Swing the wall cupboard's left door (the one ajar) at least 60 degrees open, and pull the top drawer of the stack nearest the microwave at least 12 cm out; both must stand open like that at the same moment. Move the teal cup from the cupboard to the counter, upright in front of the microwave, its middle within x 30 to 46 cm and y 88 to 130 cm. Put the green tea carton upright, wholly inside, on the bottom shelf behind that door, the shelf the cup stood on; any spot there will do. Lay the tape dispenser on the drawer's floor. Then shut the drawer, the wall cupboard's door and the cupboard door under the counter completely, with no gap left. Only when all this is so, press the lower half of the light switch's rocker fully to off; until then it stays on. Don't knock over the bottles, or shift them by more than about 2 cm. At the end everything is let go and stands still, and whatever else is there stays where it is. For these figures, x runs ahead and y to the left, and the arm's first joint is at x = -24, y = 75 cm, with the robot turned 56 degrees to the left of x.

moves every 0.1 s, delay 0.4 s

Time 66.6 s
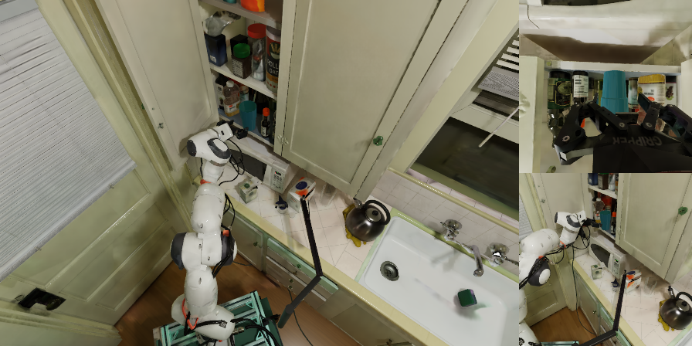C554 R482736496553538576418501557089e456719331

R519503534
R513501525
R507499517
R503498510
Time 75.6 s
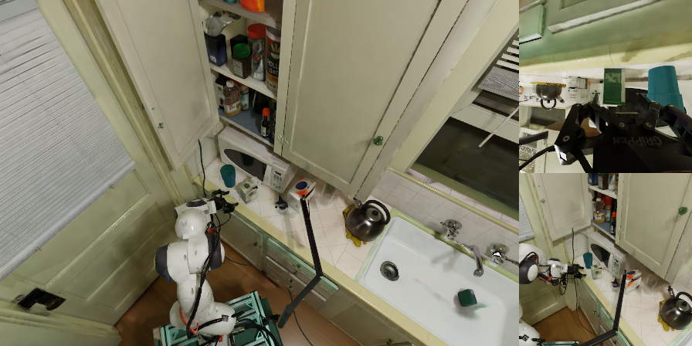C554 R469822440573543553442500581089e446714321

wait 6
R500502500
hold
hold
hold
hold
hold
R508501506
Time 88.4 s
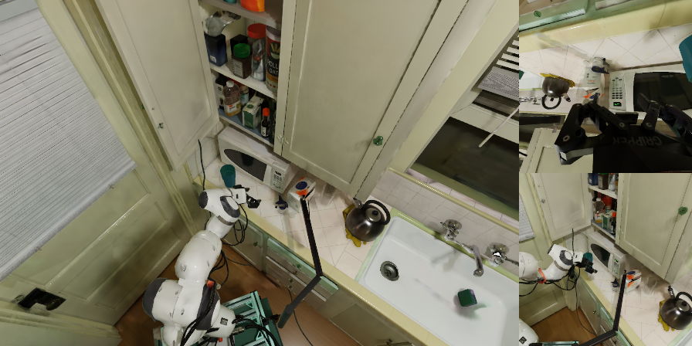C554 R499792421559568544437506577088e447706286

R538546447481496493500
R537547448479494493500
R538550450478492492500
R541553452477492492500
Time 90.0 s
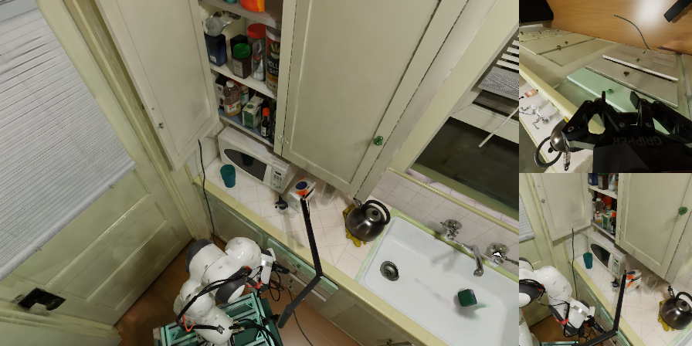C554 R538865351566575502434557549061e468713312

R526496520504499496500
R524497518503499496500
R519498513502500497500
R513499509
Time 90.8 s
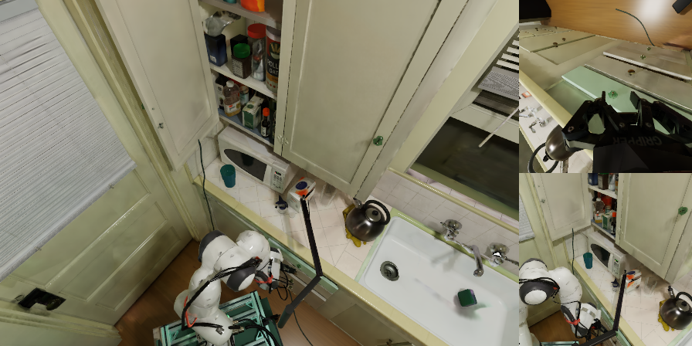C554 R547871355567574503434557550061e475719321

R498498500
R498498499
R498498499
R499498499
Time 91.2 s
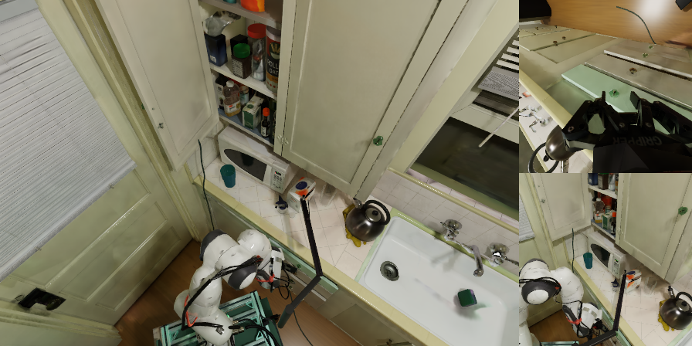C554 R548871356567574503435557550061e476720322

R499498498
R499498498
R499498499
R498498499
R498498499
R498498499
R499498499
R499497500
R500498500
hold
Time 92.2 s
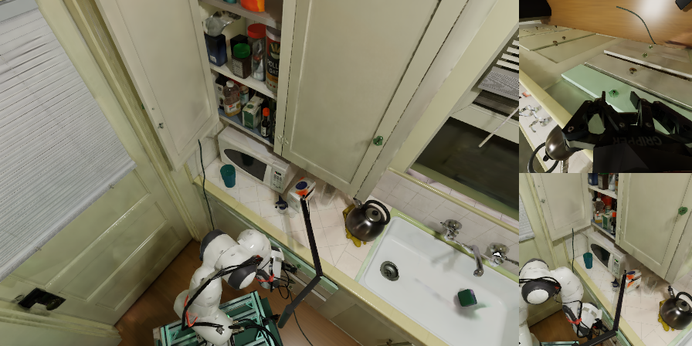C554 R548871356567574503435557550061e476720322

hold
hold
hold
R508507501
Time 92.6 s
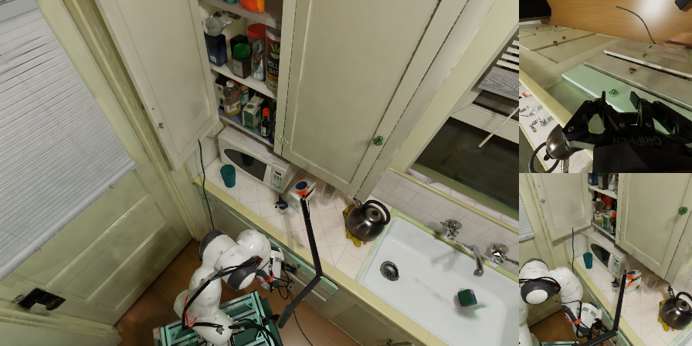C554 R548871356567574504435557550061e476719322

R516513502
R525520504
R533528505
R536534506
R536538507
R526533508
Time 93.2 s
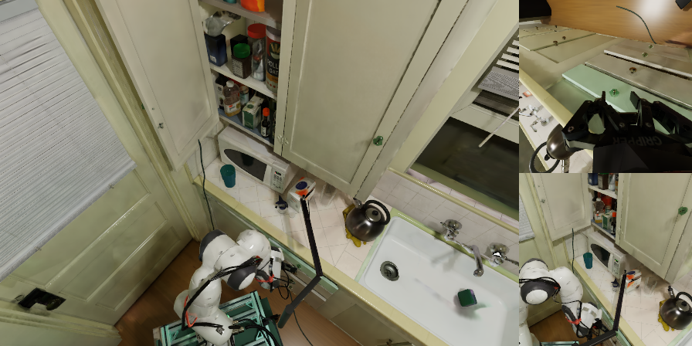C554 R548871356568574504435557550061e476720322

R517527508
R509521508
R505516507
R503513506501499502460
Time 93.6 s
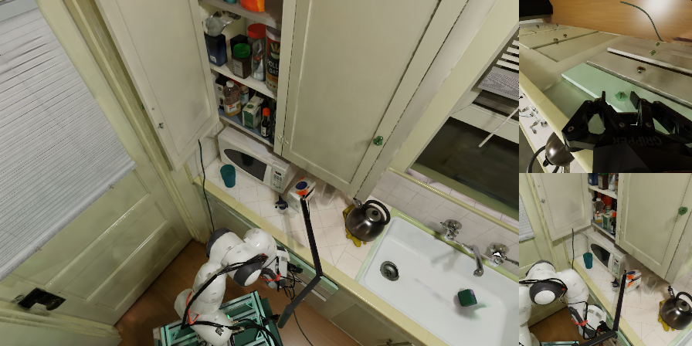C554 R557875356569572503436559550061e481724326

R503512505501499502460
R503510503500499502460
R503508502500500501460
R505504499500500500462
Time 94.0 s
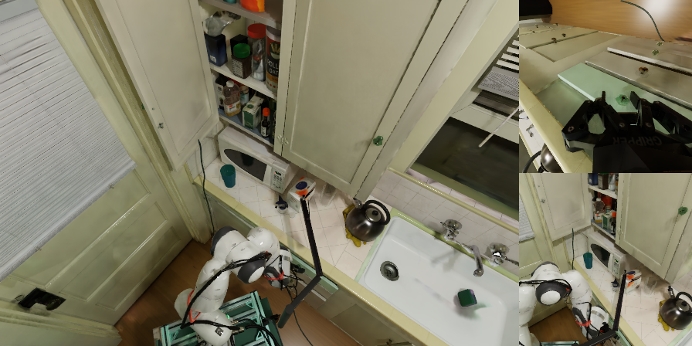C554 R560878357569573503436559550060e484727329

R506501498500501499467
R506501498500501499467
R506501498500501499467
R506501498
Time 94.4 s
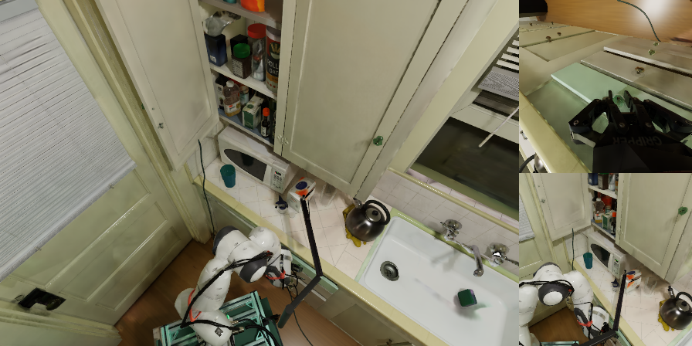C554 R559881358567574504434557549033e485729330

R506501498
R506501498
R506501498
R495502484498502500490
R484502469496503501490
R471502452494505503490
R458502434493507504490
R447502420491508505490
R441502412490509506490
R441502412489509506490
R444501415489509506490
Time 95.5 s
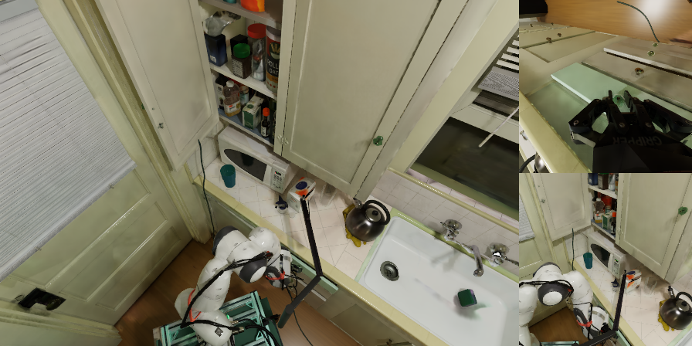C554 R557881356566575503434556549033e485728329

R450501423489509505490
R455501430490508505490
R466501445491507503490
R476501458493505502490
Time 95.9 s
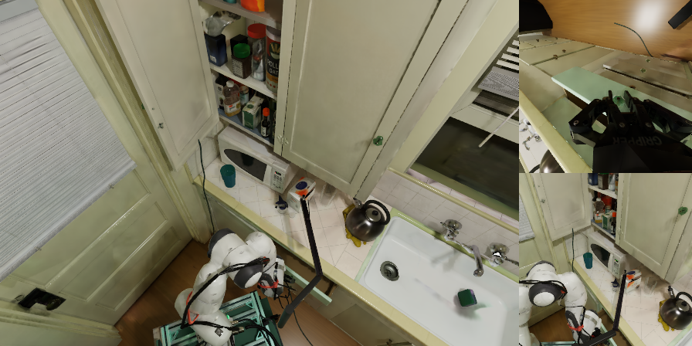C554 R546881341563578497434556550033e481723324

R483501468494504501490
R488501473494504501490
R489501475495503501490
R489501475495503501490
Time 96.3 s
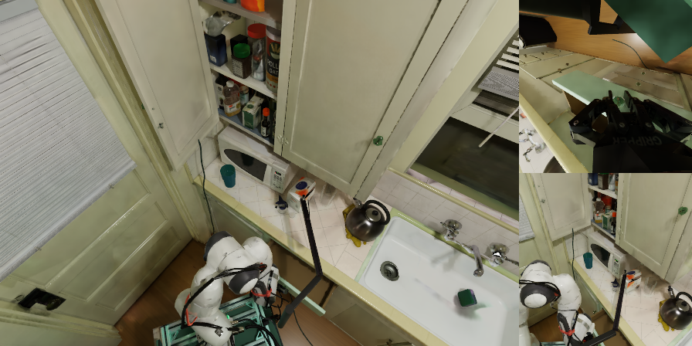C554 R536881329559580490434555550033e479720320

R489501476495503500490
R489501476495503500490
R493501483495503500527
R496500491495503500527
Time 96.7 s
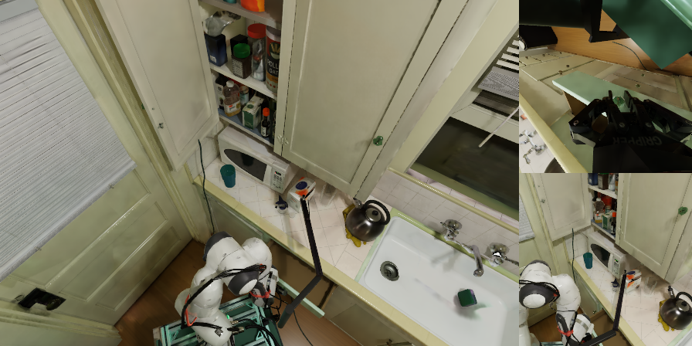C554 R535881327559580489434555550033e479719319

R489482493495503500527
R482462497495502500520
R473436504497500500510
R464415508
R460407521503498503528
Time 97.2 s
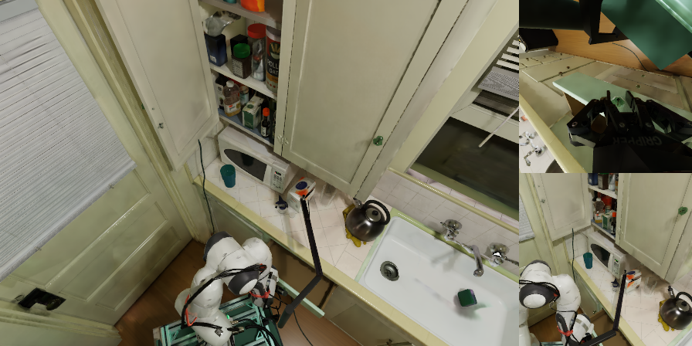C554 R535881327558580487434556551045e478719318

R458407530506496505528
R460414543509495507529
R461424551510494509522
R464434557509494511512
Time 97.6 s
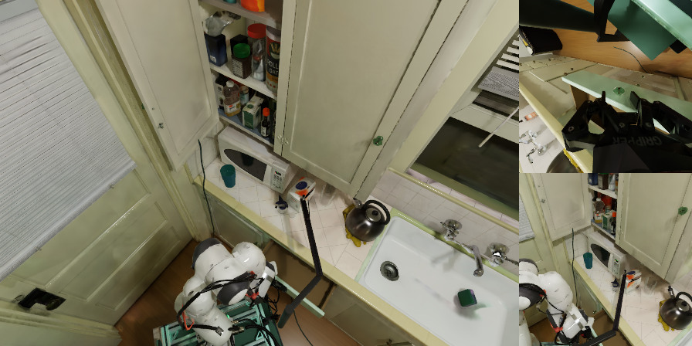C554 R531869331556581483435556551060e469712308

R467442560509494513500
R475450566508494513500
R483456571508494514500
R492466576507494514500
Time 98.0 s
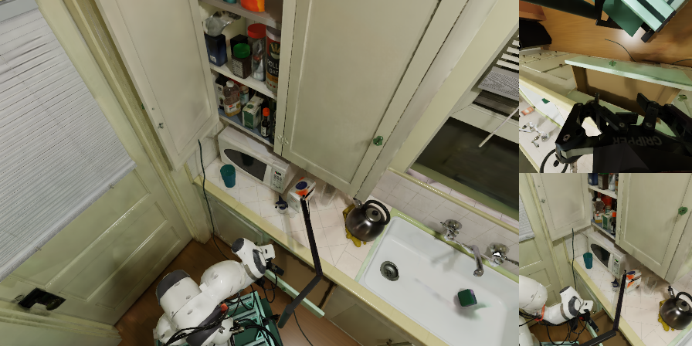C554 R524844349550586494430545555088e451707282

R500474579506495514500
R508485583504495513500
R515494588503495513500
R521501592503495512500
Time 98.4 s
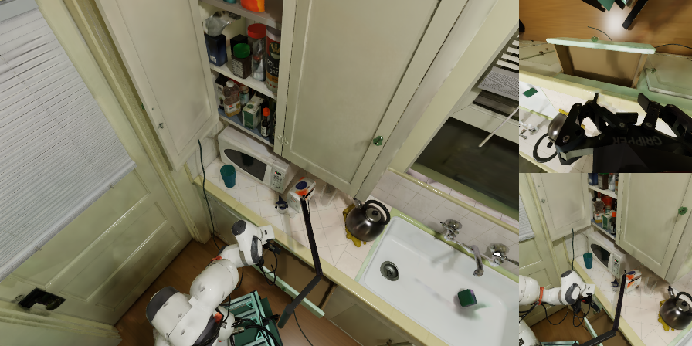C554 R519826372540591509423528557089e450707275

R526506595504495510500
R527509591504495508500
R526510585504495507500
R517510559502495504500
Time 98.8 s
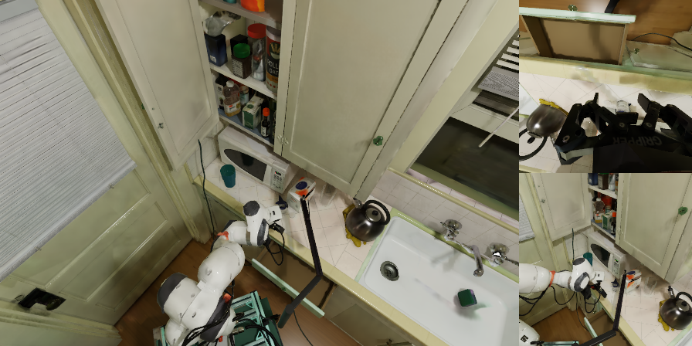C554 R521817396528594519418512556089e456707288

R508509535500496503500
R499507515498496502500
R493503504498497503500
R491501499499497503500
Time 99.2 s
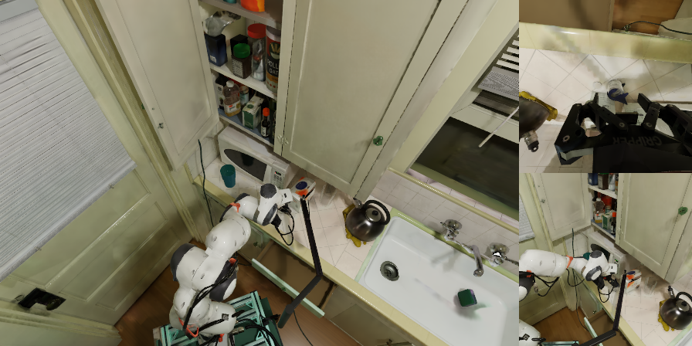C554 R530816421519595526416502555089e459710310

R489502497499497504500
R490502496499498503500
R492501497499499502500
R493500498
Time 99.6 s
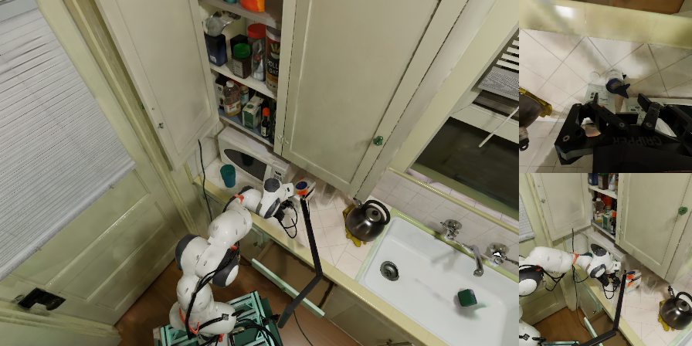C554 R533818428520594527416502554089e460714319

R495499498
R497498498
R499498498
R499498498
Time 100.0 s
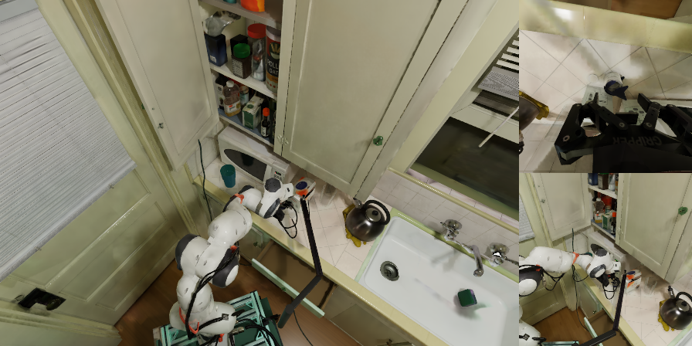C554 R532819428517595526415501552089e460714319

R499499498
R499500498
R499501498
R499502498
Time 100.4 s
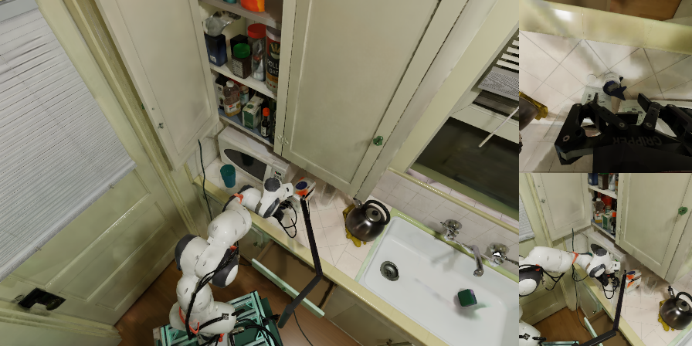C554 R531818428517595526415500552089e459713319

R499502499
hold
hold
hold
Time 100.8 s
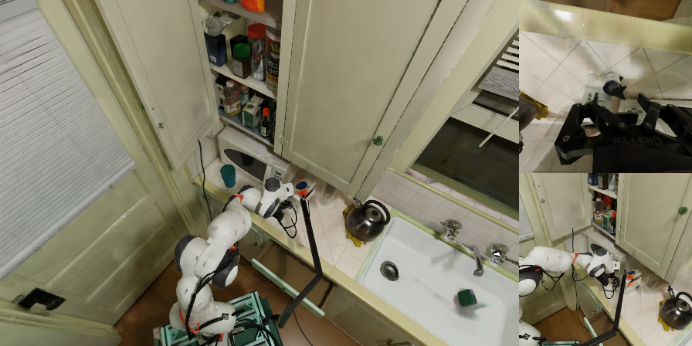C554 R531818427516595526415500552089e459713319

hold
R502508503
R503517505
R505525508
R508531512
R510536515
R511538516
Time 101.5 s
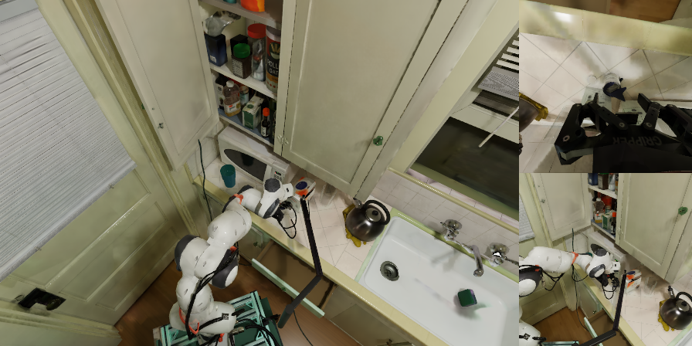C554 R530819427516595526415500552089e459713319

R513538517
R514537517
R514527516
R513517515
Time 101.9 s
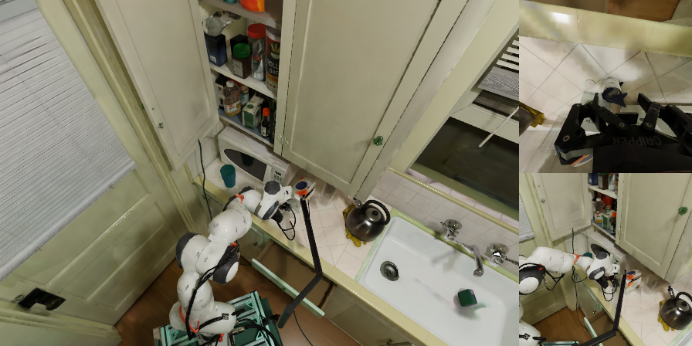C554 R530825427515595526415499553089e460715322

R512509514
R510505513
R510504512501499499460
R508505509501499499460
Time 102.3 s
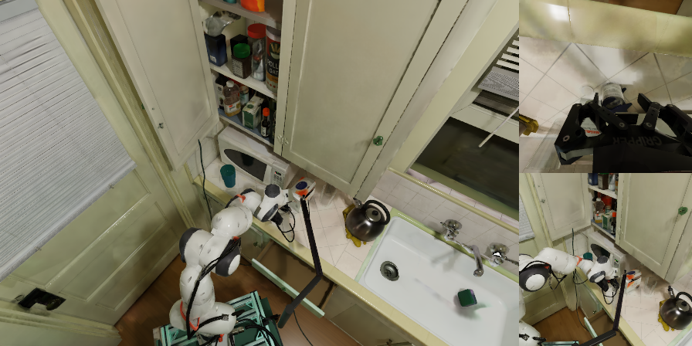C554 R531834429515596525415499553089e461718328

R506505506500499499460
R503504503500499499460
R500502501500500500460
R499502499500500500460
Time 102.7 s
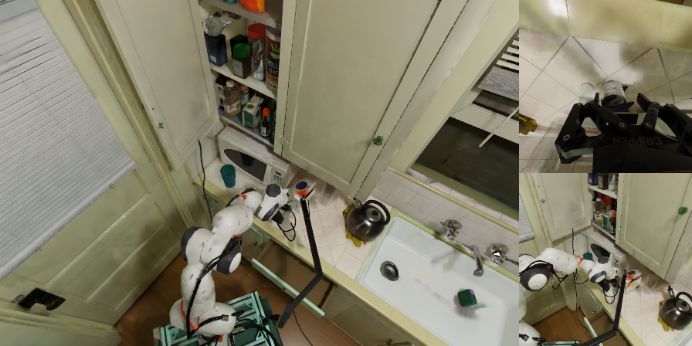C554 R532835431516595526415500552082e461719330

R499502499500500500460
R499502499
R499502498
R499502498
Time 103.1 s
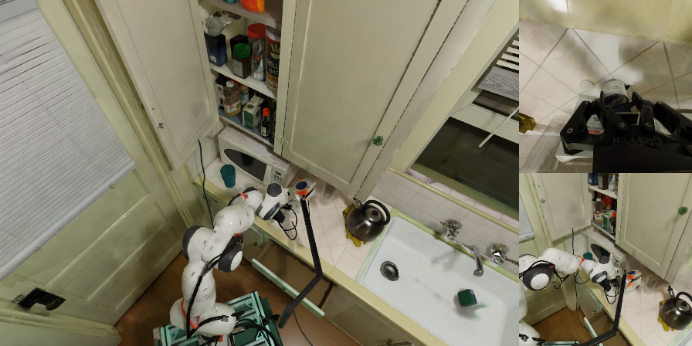C554 R534836432516595527414500552068e462720331

R499502498
R499502498
R499502498
R499502498
R499502498
R499502498
R499502498
R499502498
R499502498
R492489488
R484477479
R476465460498501498490
R468453444496503496490
R465452429495506494490
R463456418494507493490
R467466403494508493490
R473472393494509493490
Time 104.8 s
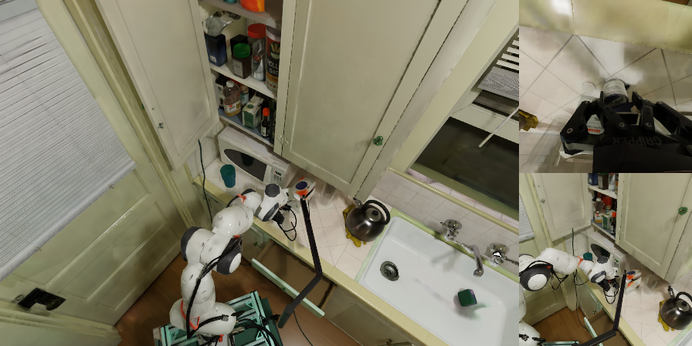C554 R532833429519595525414504551068e461718327

R484480387496508495490
R493484385498507496490
R501492386499506497490
R505498389500505497490
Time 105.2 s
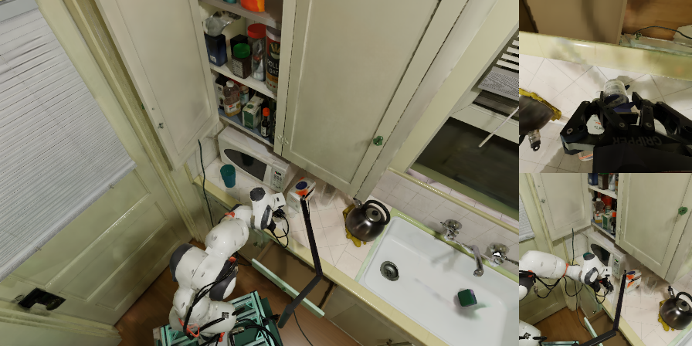C554 R526824409530594517417517554068e458710306

R506526416501504498490
R508551442501503499490
R508574473502502500490
R512588492
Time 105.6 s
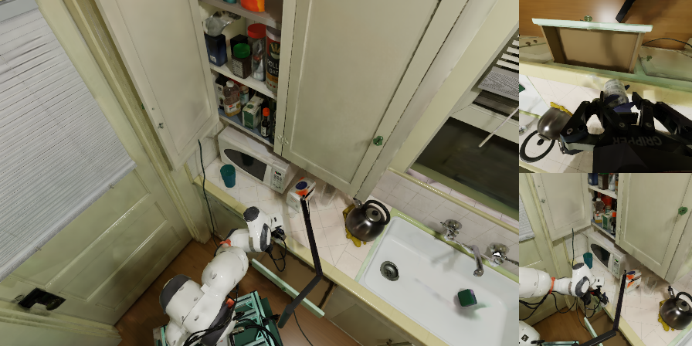C554 R526823379535593511421524556068e457707281

R515588501500503500490
R517585504498504500490
R519571504498504500490
R520559505499503499490
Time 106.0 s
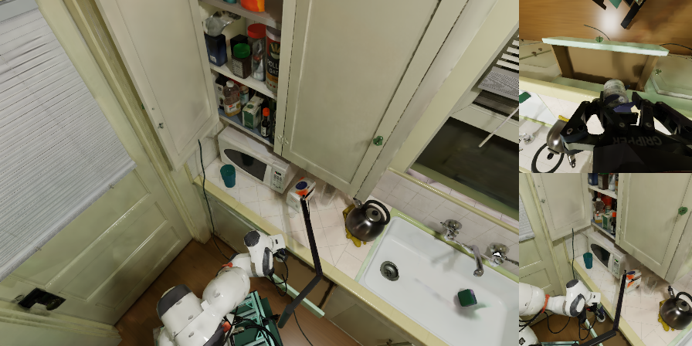C554 R528836362537592513421524557068e456708277

R520549505499503498490
R520543505500503498490
R519539506501503498490
R519536507502503498490
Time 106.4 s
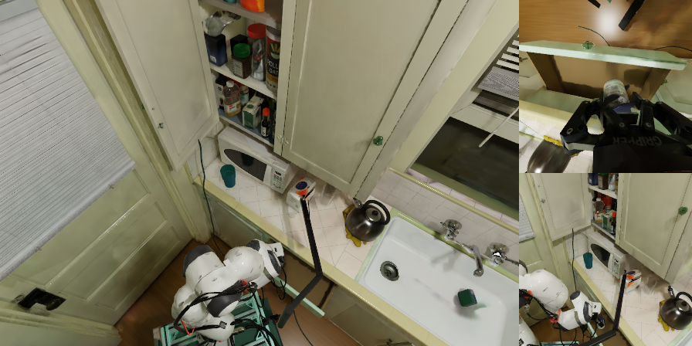C554 R527862362535593511421523557067e468712308

R519529506502503497490
R521523506502503496490
R523516506502502494490
R523511506502502494490
